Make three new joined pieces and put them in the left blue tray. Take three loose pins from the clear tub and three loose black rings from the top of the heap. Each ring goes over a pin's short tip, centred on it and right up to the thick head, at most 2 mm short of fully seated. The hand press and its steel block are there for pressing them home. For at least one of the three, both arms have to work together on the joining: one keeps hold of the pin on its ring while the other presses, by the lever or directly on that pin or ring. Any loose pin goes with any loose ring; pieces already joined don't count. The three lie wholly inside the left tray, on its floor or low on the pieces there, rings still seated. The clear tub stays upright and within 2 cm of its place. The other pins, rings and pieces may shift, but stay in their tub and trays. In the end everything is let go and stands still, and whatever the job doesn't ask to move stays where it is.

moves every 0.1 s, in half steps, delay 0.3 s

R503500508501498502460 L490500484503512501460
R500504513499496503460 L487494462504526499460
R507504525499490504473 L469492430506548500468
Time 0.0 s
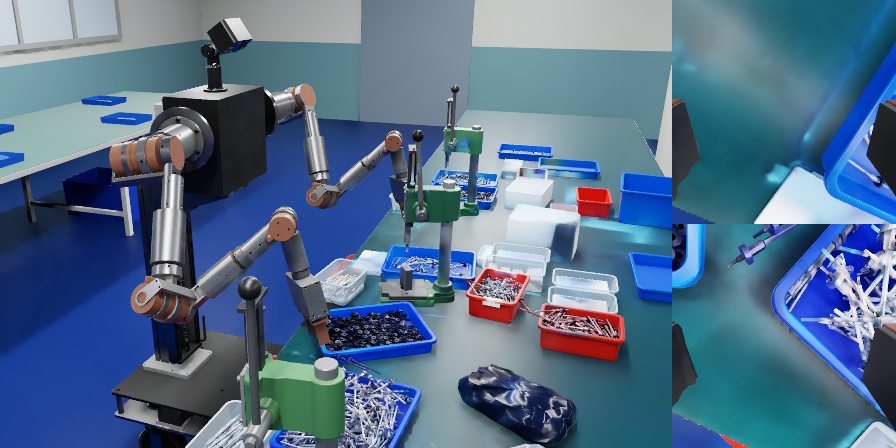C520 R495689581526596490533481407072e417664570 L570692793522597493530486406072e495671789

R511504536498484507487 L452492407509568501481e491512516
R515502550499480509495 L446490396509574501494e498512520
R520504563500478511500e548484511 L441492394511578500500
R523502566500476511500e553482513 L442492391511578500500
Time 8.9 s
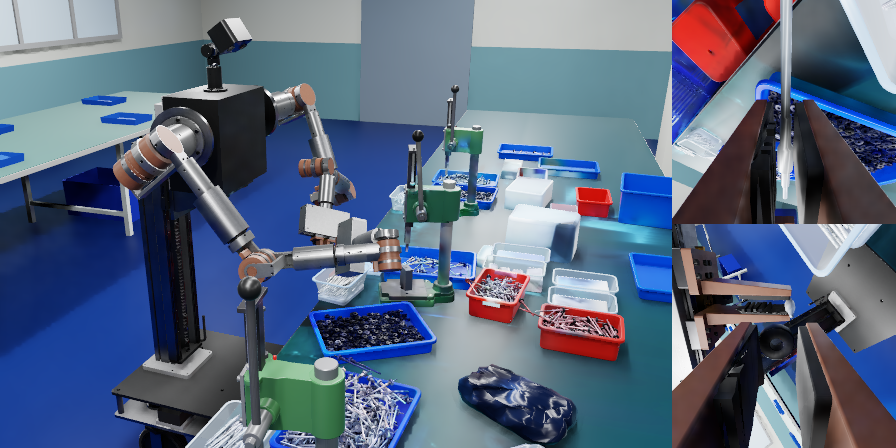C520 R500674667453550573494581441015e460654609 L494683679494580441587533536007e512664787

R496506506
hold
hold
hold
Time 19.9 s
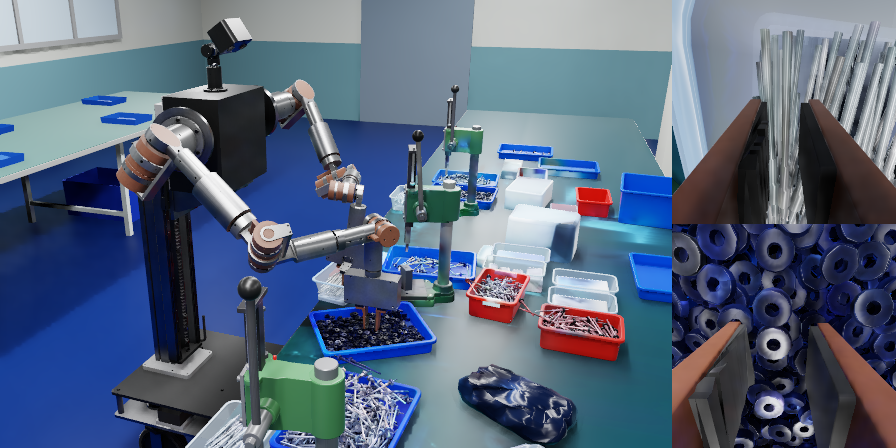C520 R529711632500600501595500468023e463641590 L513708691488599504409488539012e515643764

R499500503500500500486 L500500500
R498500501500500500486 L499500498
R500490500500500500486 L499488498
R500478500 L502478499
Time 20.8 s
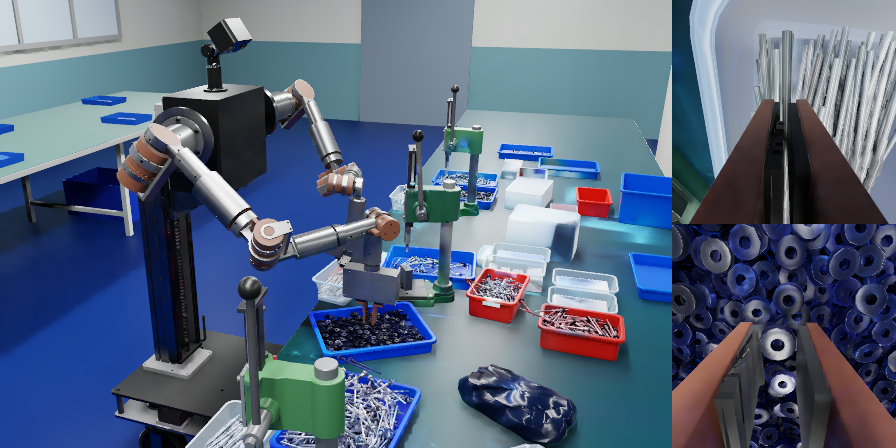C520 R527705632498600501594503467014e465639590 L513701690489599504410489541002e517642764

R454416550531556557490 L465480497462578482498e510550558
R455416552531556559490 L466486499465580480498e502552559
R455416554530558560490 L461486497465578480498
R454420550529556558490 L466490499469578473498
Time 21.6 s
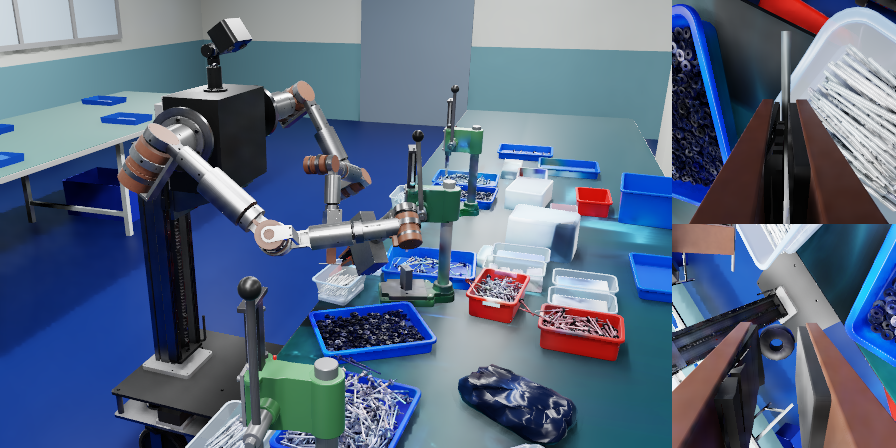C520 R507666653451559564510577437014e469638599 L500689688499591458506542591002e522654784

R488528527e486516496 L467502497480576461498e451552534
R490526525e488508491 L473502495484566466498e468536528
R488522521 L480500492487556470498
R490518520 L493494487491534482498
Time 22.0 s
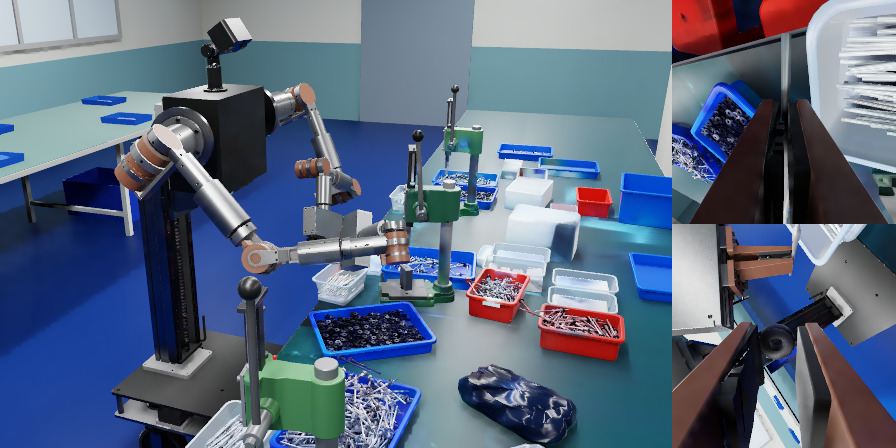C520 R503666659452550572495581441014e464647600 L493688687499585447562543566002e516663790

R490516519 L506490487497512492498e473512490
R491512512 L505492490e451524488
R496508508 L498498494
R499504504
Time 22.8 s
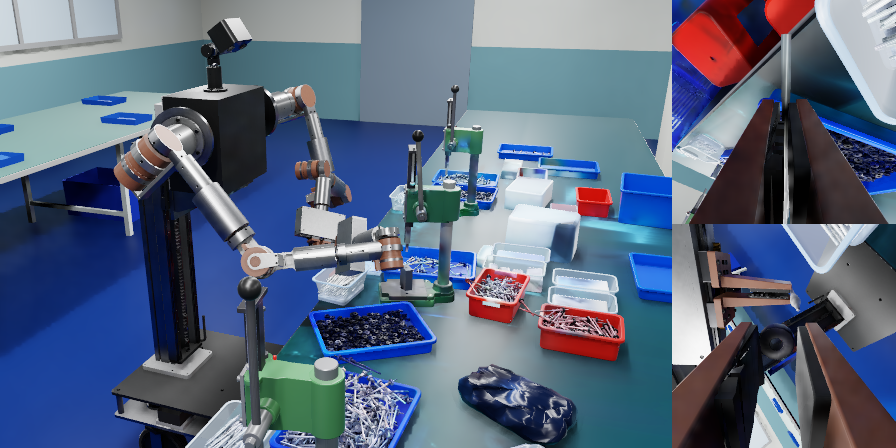C520 R500672666452550572495581441014e461650600 L491687684494580441588532536002e508669792

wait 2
R499510503
R498520505
R494520508
R493520511
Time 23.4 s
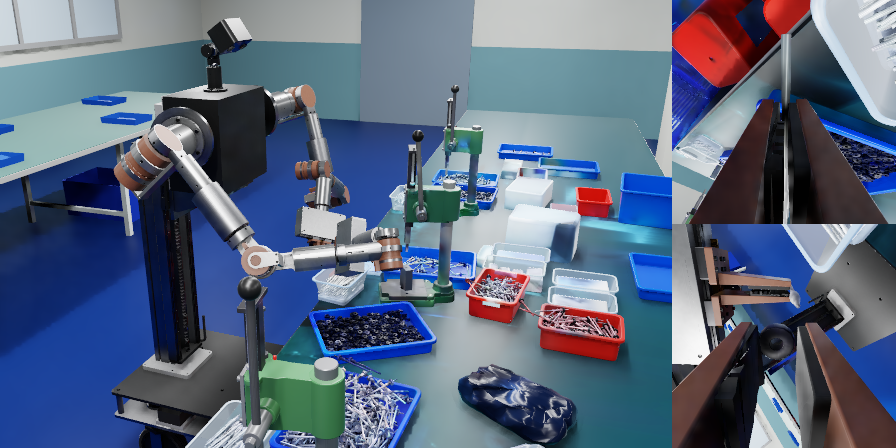C520 R500673666452550572495581441014e461650600 L491687684494580441588533536002e507669792

R493516511
R493510511
R498504507
hold
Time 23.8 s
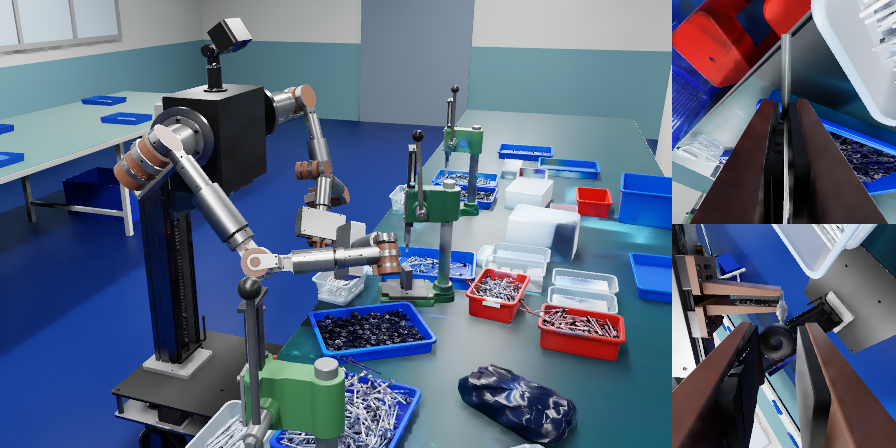C520 R500677667452550572495581441014e460651600 L491687684494580441588533536002e507669792

hold
hold
hold
R498502501500500500506
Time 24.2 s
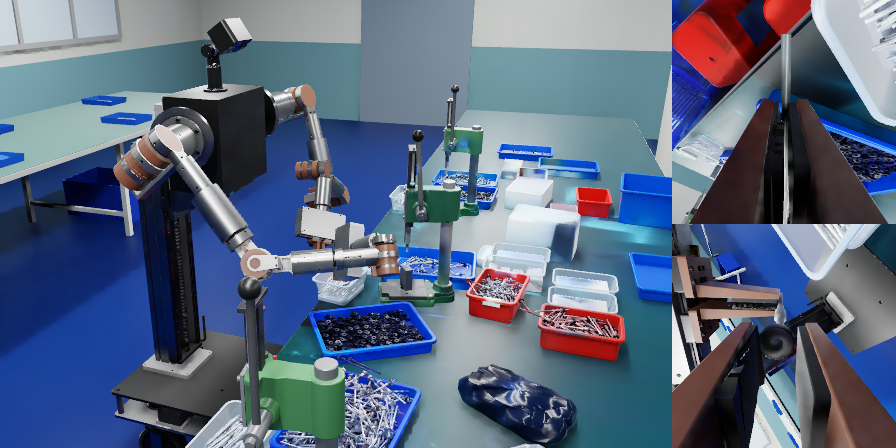C520 R499678668452550572495581441014e459652601 L491687684494580441588533536002e507669792

R497504503
R496506506
R496506506
R494506506
R494506508
R493508511
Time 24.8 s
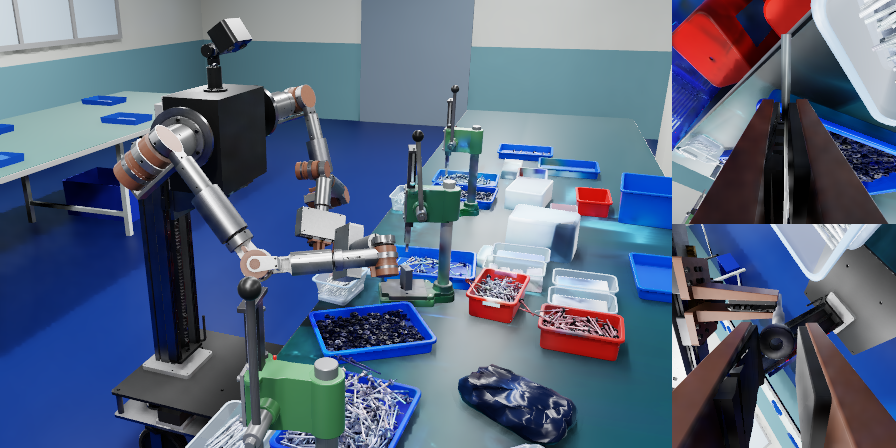C520 R498679669452550572495581441014e459653601 L491687684494580441588533536002e507669792

R491508512
R491508512
R492510513
R491508512
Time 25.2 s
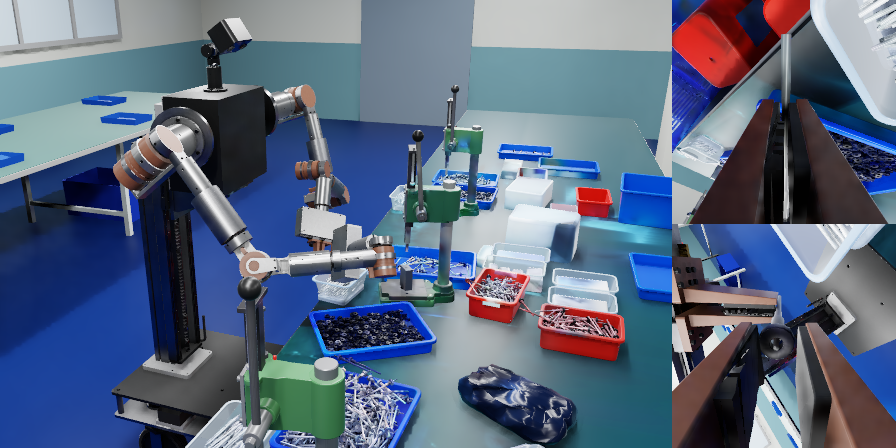C520 R497680671452550573495581441014e458654602 L491687684494580441588532535002e507669792

R491506510
R496504506
hold
hold
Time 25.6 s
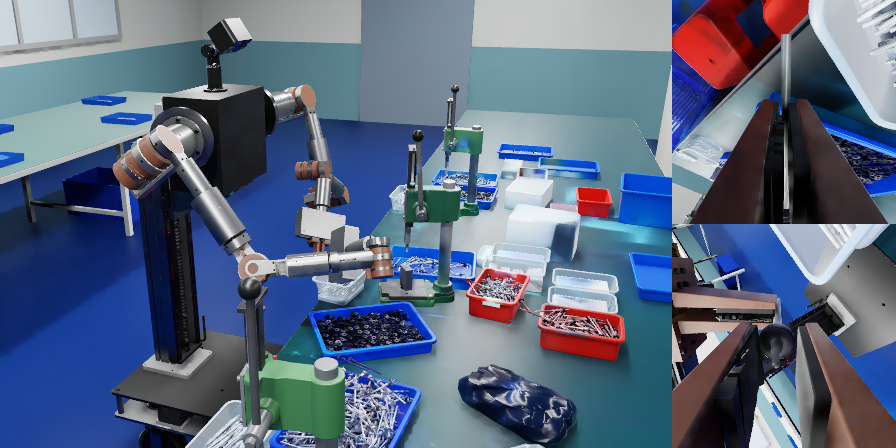C520 R496682673453550572495581441014e457656603 L491687684494581441588532535002e506670792

hold
R501498497500500500514
R503498497500500500509
R511490483 L503500503500496500498e464516494
R518480468500498500500 L505500507502492499498e454520491
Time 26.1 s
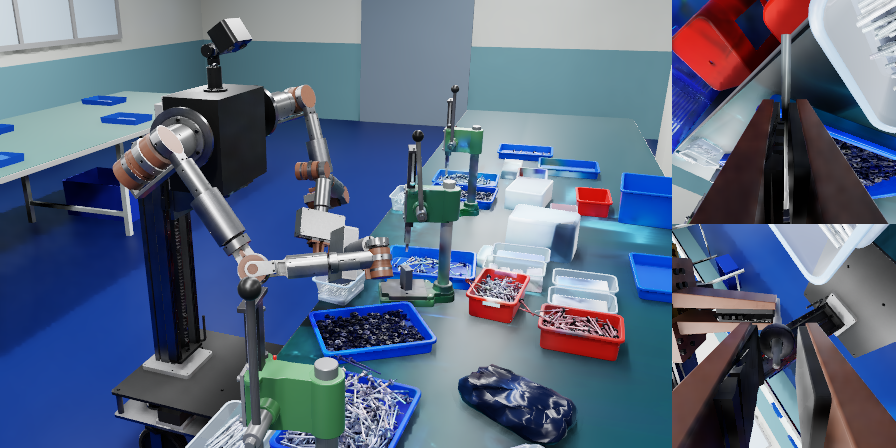C520 R496682674453550572495580441019e457656603 L491688684494581442588532535002e506670792

R521484446497482484500 L515500524513470502498
R521490427492468471500 L534500543523450498498
R516502414490452459500 L544496552528434496498
R511512405488438447500 L550496563533422497498
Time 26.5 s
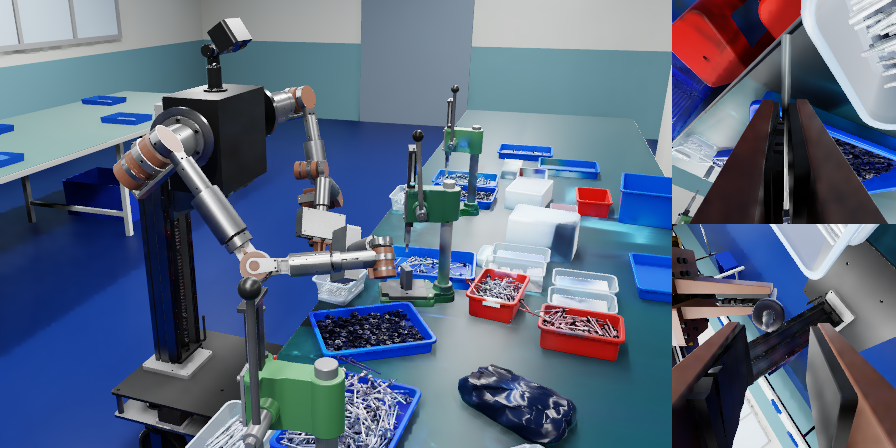C520 R497680669451551570499581441024e459653601 L493687686499582443585531543002e500672790

R510516403485434446500 L552494562532422499498
R508520404485434446500 L556496561530422500498
R513534400484436444500 L563502558520418510498
R515548397485436446500 L570508554507416519498e528478484
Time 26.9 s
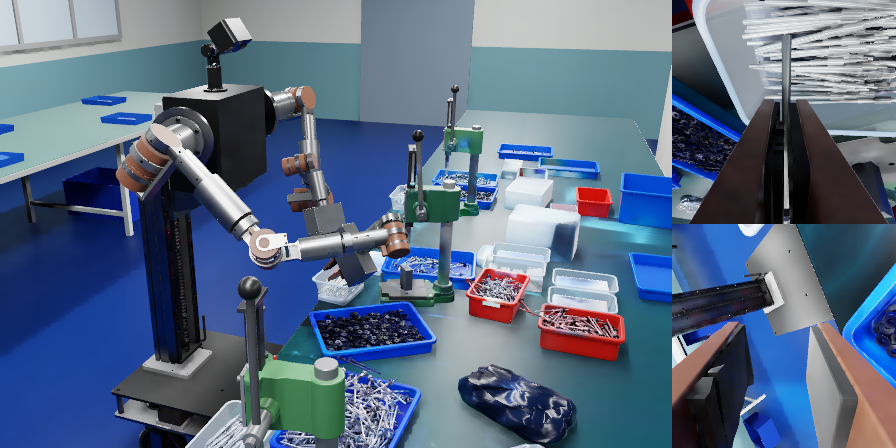C520 R500682650449573545549568445024e464642593 L504687700524593472549514586002e493669780

R515556393485434446500 L579512550500416523498e540482499
R516564395485436446500 L585514548496416525498
R510562416487450458500 L587518548493414522498
R506556434491462469500 L592522550493414517498e550490522
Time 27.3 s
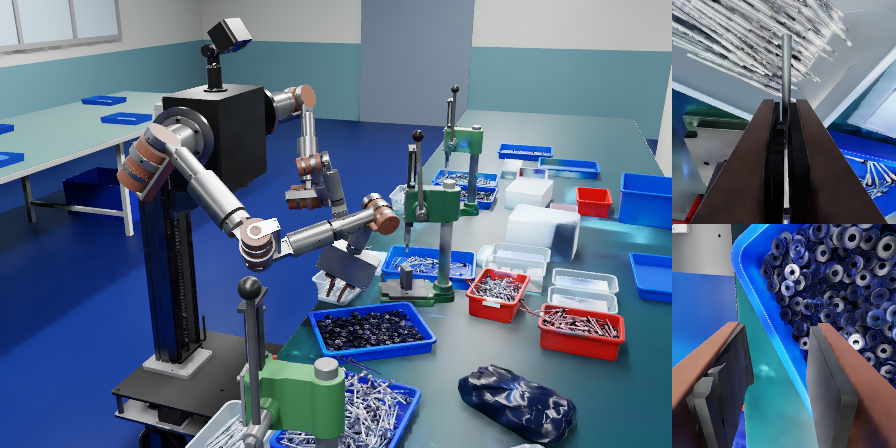C520 R504690629472595514593530478024e460637579 L518688712522597500486503599002e492665773

R501546466495480485500 L598524548493418511498e565490534
R494540489 L611526550494418506498
R498528501 L596536543493428505498
R498516501 L581544537495440504498e544498540
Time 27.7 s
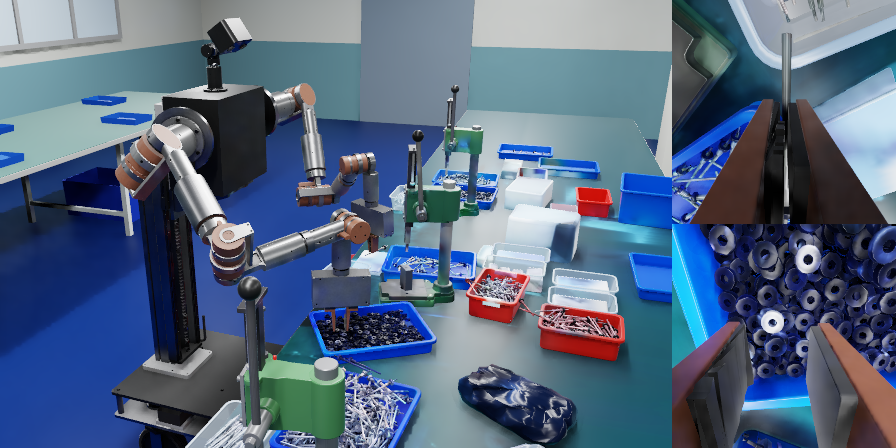C520 R507703613500600501599500511024e447637565 L537693723505600505427501569002e500663775

R498506501 L550560527499464503498e541506549
L528568518500488500498
L510560509
L501546504
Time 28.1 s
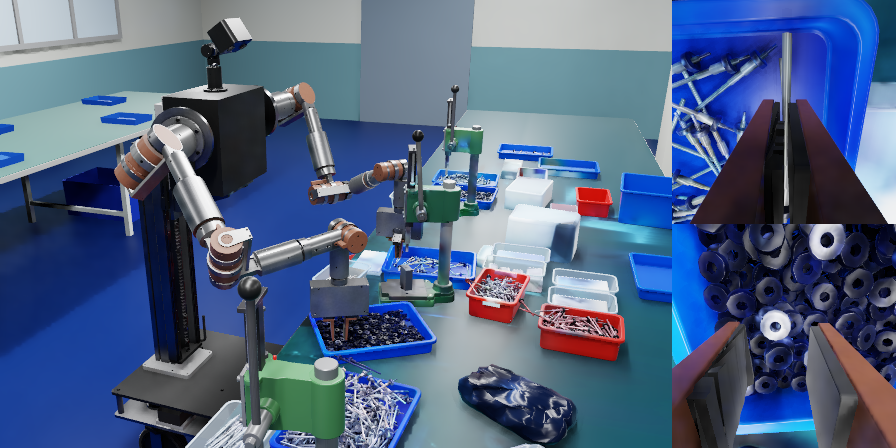C520 R507708612500600501599500512024e445639565 L558704732501600502403500523002e508662782

L501528502e520502527
L499514503e527498529
L503506503
hold
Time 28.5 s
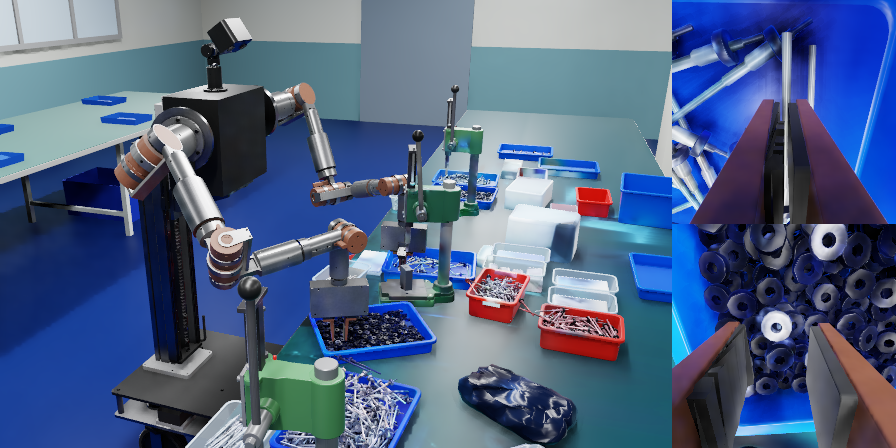C520 R507708612500600501599500512024e445639565 L558714732500600501402499521002e510664786

hold
hold
hold
L500500500500500500514
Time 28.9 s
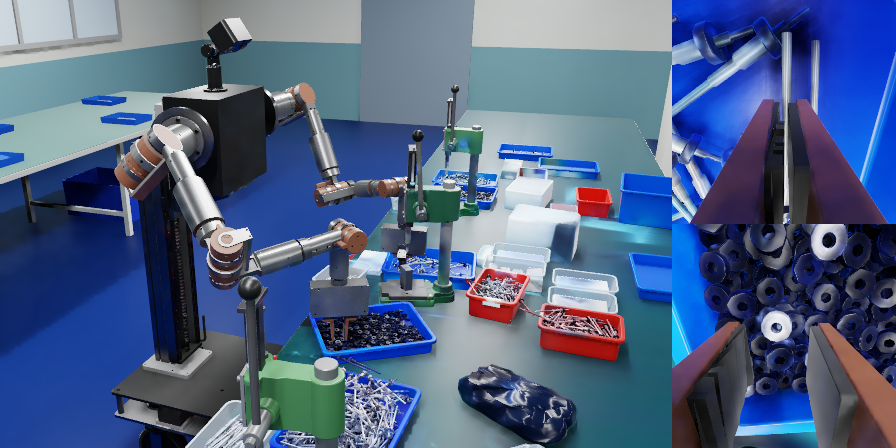C520 R507708612500600501599500512024e445639565 L558715732500600501402499522002e513664789

L498500501500500500510
L500492500
L500486500e519492512
L499458498e527486510
L500434500
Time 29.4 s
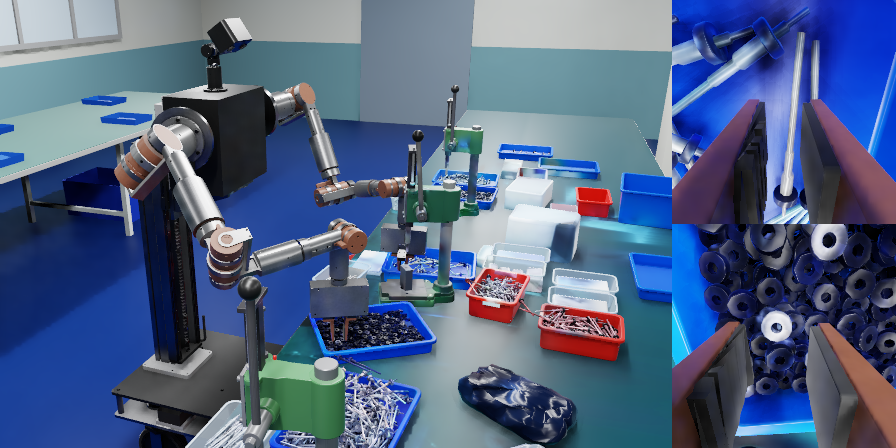C520 R507708612500600501599500512024e445639565 L558715732500600501402499522013e513663789

L476436485500506500500
L452444472498510501500
L426460458499516503500e495494480
L404474449501520502500e493496479
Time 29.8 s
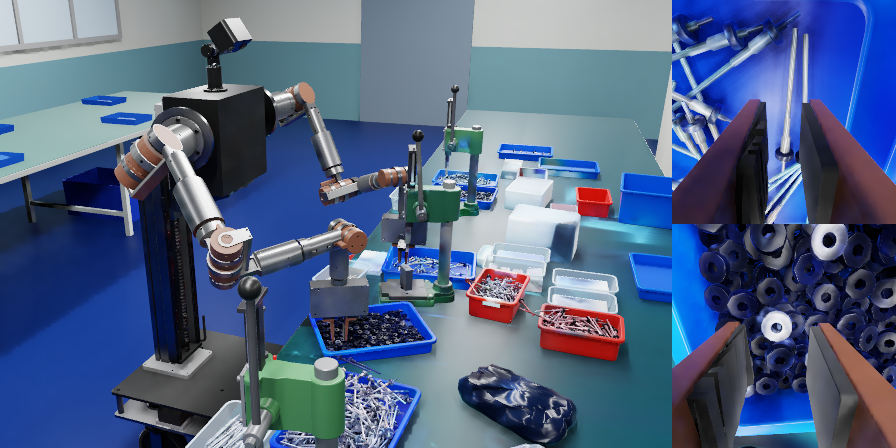C520 R507708612500600501599500512024e445639565 L558705732500600502402499522013e517661789

L402480445501520502500
L401482442499520504500
L407492429499520503500e490482461
L416504419501518502500e502470459
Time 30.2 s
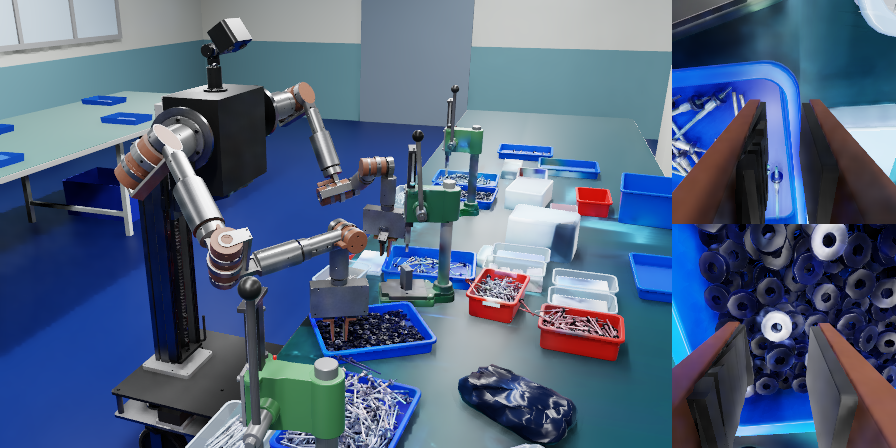C520 R507708612500600501599500512024e445639565 L541697723499600502406498534013e515660784

L428512417501518502500
L433516411501516502500
L446520432501512502500e497462456
L461522450501510502500e510468473
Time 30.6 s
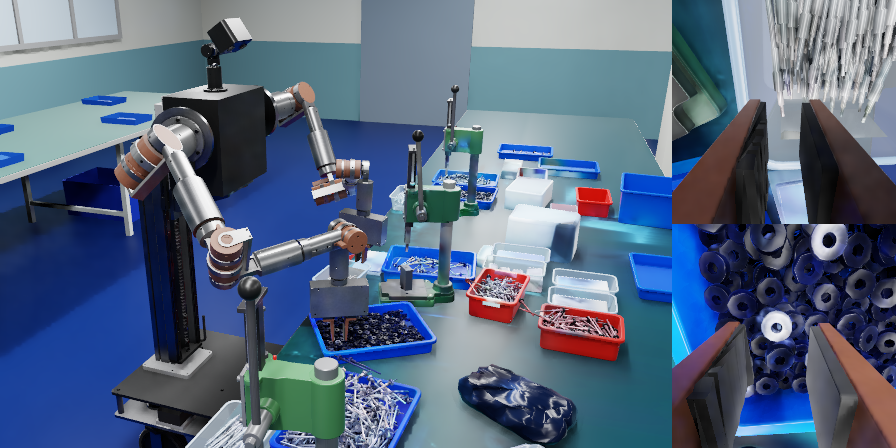C520 R507708612500600501599500512023e445639565 L522697707496600503411495546013e511656775

L484528480502506499500
L497528499
L499522504
L499516504e512500511
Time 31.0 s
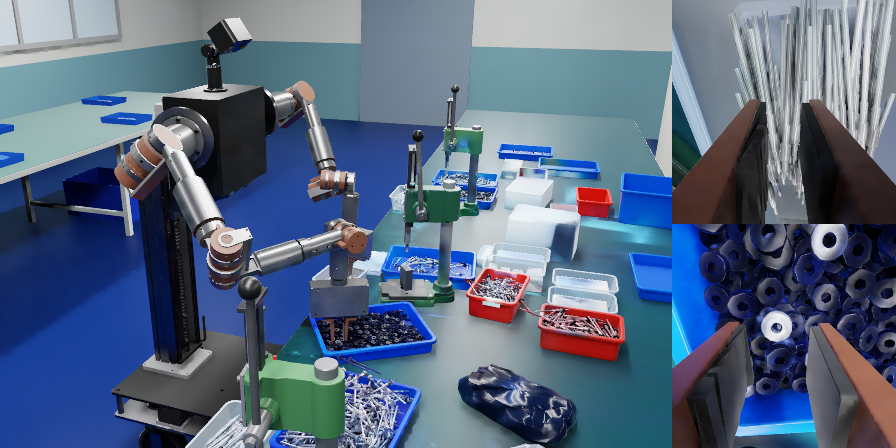C520 R507708612500600501599500512023e445639565 L511701694495600503416494553013e510650766

L501508502e513496508
hold
hold
hold
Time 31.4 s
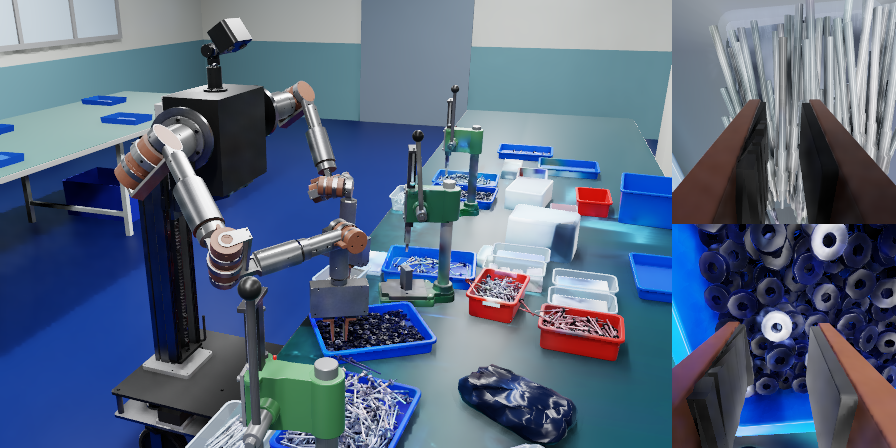C520 R507708612500600501599500512023e445639565 L510705694495600503416494555013e510650767

R500508500 L498506501
R501514502 L498510501500502500500
R499514503 L500512500
R499514503 L501512502
R498512501 L501510502
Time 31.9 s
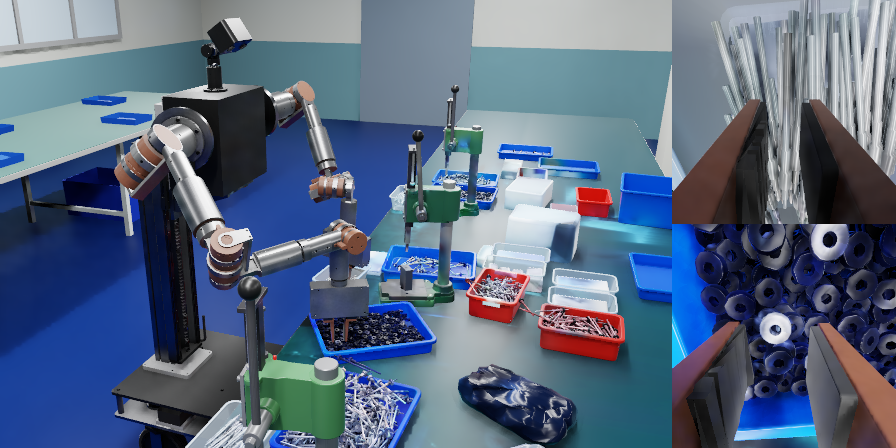C520 R507709612500600501599500512023e445639565 L510706694495600503416494555013e510650767

R498508501 L500506500
hold
hold
hold
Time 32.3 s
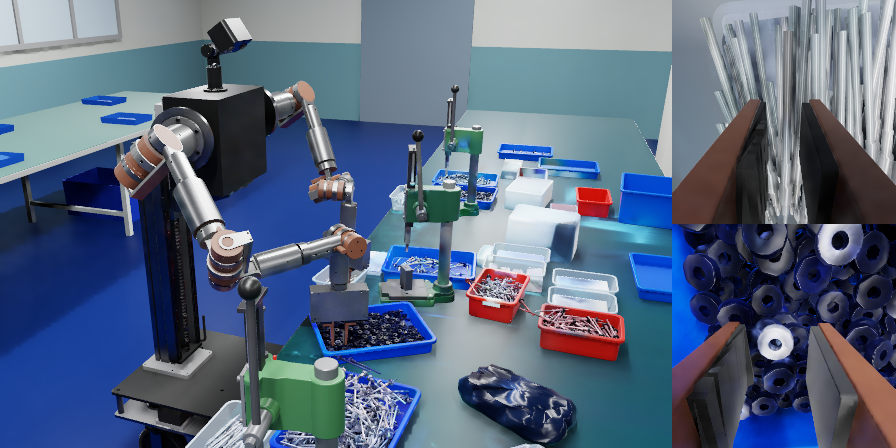C520 R507711613500600501599500512023e445641565 L510708694495600503417494555013e510651767

hold
R500500500500498500477 L500500500500500500487
R500500500500498500477 L500500500500500500487
R500500500500500500486
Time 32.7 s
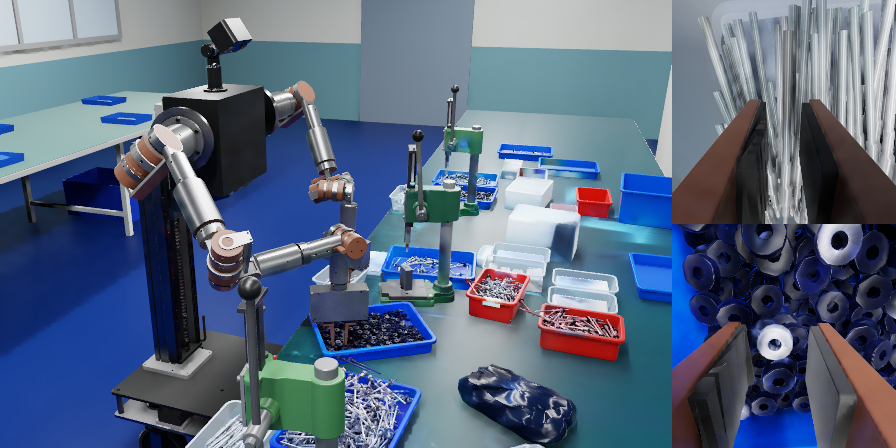C520 R507711613500600501599500512023e445641565 L510708694495600503417494555013e510651767

R498498501500500500486 L497500499
R498490501500500500486 L497494499
R500482500 L500490500
R501460504501504502490 L499472498
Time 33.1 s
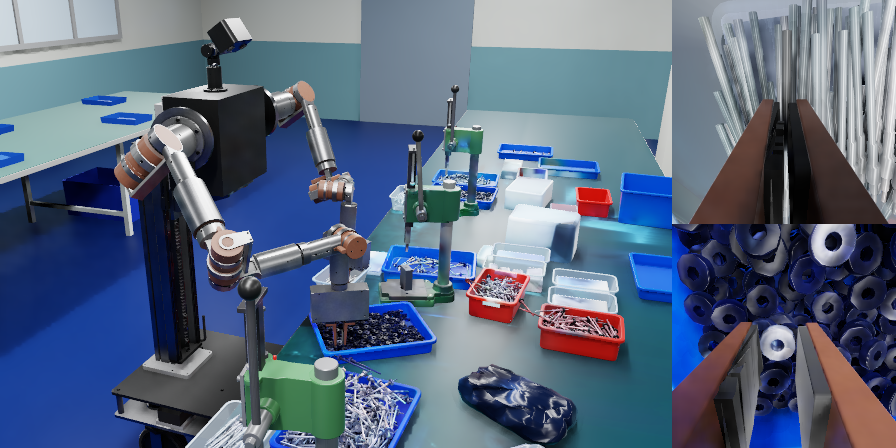C520 R507711613501600501599499513014e445640565 L510708694495600503417494555003e510651767

R500440506501506504490 L499452498
R504430528505524520490 L496444495492514496498
R502428548508544535490 L491442493485526495498e525490510
R503428569513556544490 L480458492478546491498e527504529
